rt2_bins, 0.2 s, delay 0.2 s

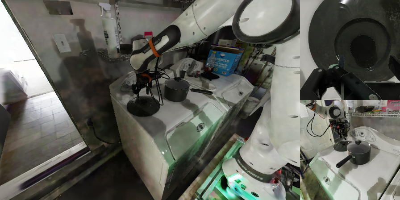R 618 137 80, 0 0 -100, -1 100 0, 75. Camera 78 476 493, 65 -49 -58, -59 -81 1

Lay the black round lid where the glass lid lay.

0 128 128 121 128 128 128 37
